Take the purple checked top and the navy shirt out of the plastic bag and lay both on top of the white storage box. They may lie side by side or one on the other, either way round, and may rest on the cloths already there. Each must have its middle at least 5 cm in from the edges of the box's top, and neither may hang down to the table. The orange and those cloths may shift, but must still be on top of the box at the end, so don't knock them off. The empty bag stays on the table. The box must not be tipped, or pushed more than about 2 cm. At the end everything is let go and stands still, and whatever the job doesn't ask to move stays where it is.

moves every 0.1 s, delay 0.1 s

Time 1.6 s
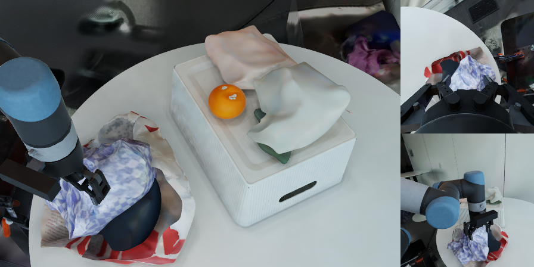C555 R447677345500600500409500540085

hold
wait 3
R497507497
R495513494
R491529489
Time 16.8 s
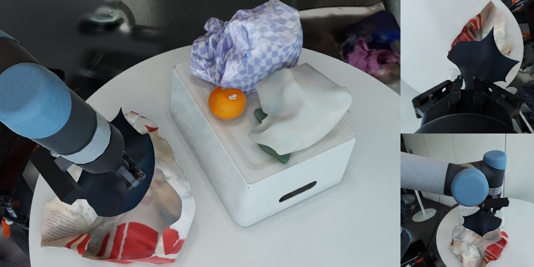C555 R475659346526594523434500575022

R520473500501511502490
R529463500502517503490
R542453502503528504490
R548451504504533505490
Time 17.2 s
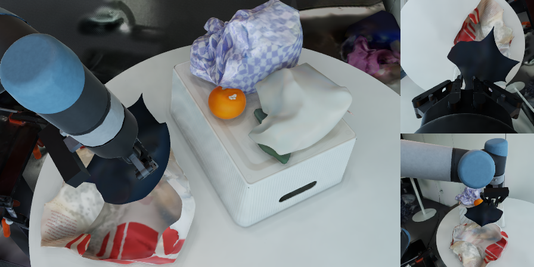C555 R483648346528594520447498585022

R556453509504538506490
R559458511504537506490
R564469517504533505490
R567475520504529505490
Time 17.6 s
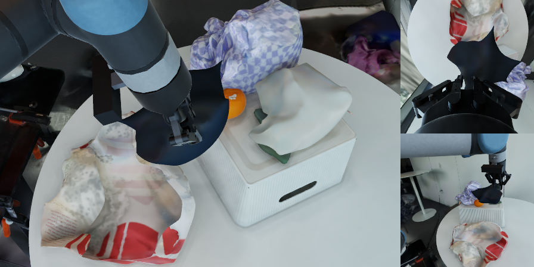C555 R503631349529595511490491599022

R569488526502517503490
R569495529501507502490
R569505531
R569509531
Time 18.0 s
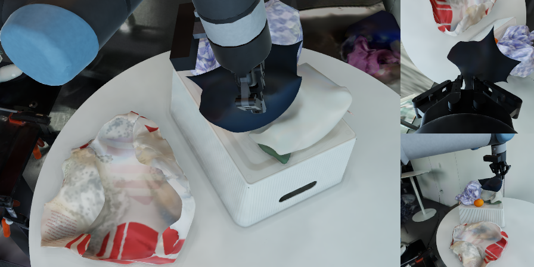C555 R529625359528596508510489599022

R560519527
R551526523
R530529513
R516527506
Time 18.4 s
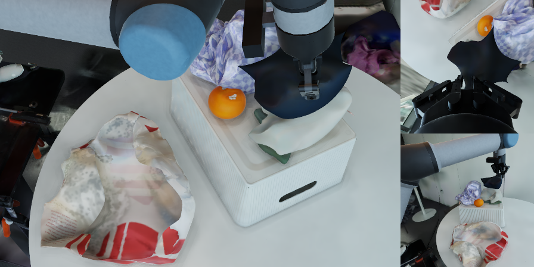C555 R549630369528596508510488599021

R503522501
R501520500
R500514500
R500508500
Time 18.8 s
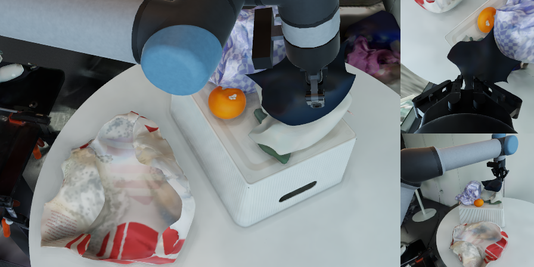C555 R552637370528596508510488599021

R500502499
R500503499
R500503499
R500503499
R500502500
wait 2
R500501500500500500540
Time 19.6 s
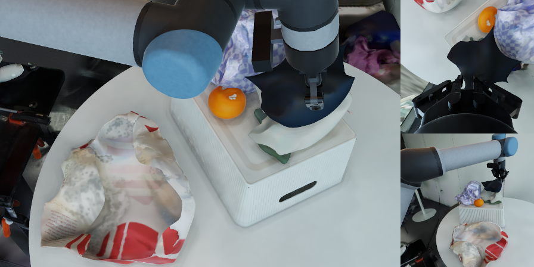C555 R552638370528596508510489599021

R500501500500500500540
R500500500500500500540
R500500500500500500540
R498494500500500500540
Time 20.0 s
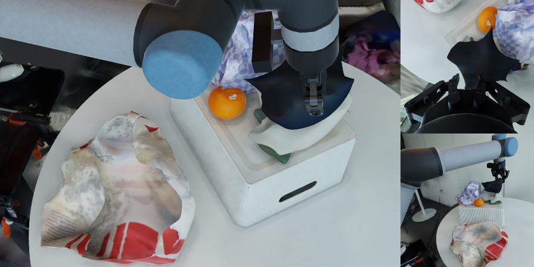C555 R552638370527596508510489599050

R496489500500500500529
R492478501500500500516
R489469501
R473461503
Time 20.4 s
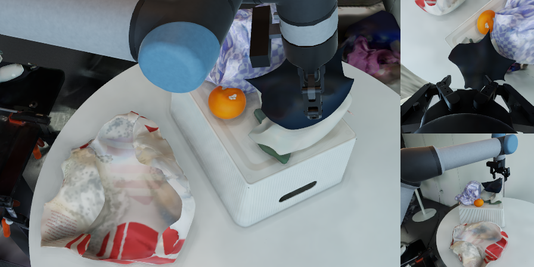C555 R550634370527596509510488599085

R459460504
R450467505
R452475505
R465484504
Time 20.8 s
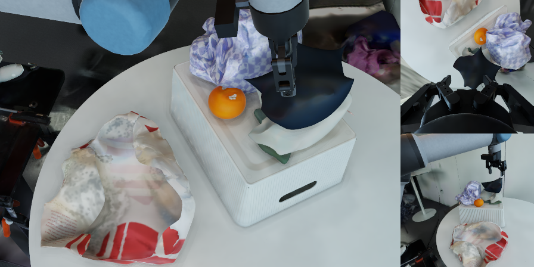C555 R536623371527596508510489599085

R476488503
R490493501
R495495501
R499497500
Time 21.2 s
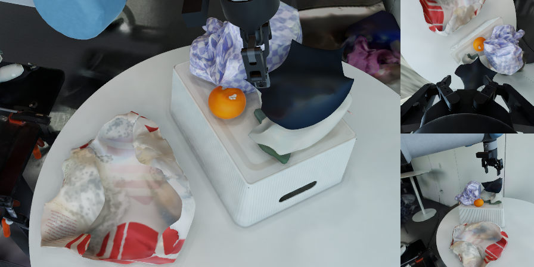C555 R528620372527596508510489599085

R499497500
R499497500
R500497501
R500498501
R500498500
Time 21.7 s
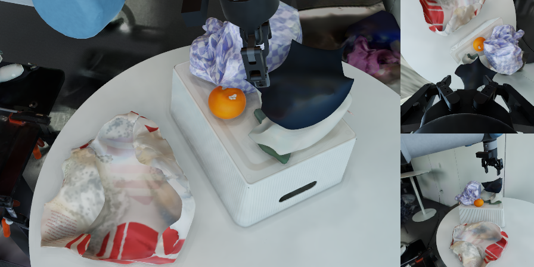C555 R528620372527596508510489599085

hold
hold
hold
hold
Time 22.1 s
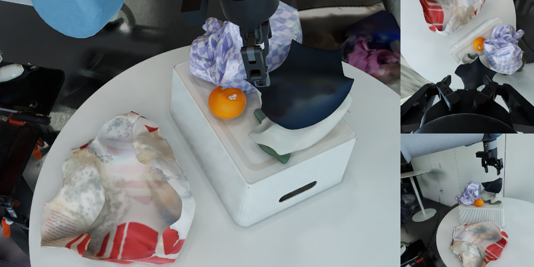C555 R528619372527596508510488599085

hold
hold
hold
hold
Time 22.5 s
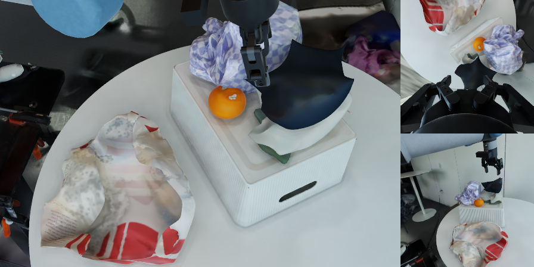C555 R528619372527596508510489599085

hold
hold
hold
hold
